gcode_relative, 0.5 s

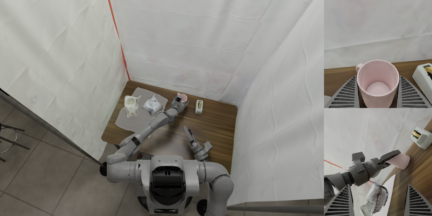R 370 -159 118, 92 40 3, 19 -37 -91, 119. L 645 -136 73, 74 -32 -58, -39 -92 1, 88. Camera -136 22 1375, 48 0 -88, 1 -100 0

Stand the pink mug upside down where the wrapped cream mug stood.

T1 G91 G1 X-0.5 Y-0.4 Z3.5 A3.3 B0.1 C-0.1 S120.0
T2 G91 G1 X-19.9 Y3.4 Z33.3 A-9.8 B0.1 C-0.8 S47.3
